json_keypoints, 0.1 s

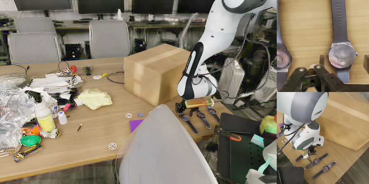R 377 -284 22, 3 -3 -100, 80 60 0, 60. Camera 309 544 700, 35 -76 -55, -90 -43 3
{"arm": {"points": [373.3, -280.0, 142.0, 344.7, -307.8, 22.0, 408.9, -260.2, 22.3]}}

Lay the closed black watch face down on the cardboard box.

{"arm": {"points": [361.5, -270.1, 135.3, 342.3, -307.8, 16.2, 401.1, -253.8, 16.3]}}
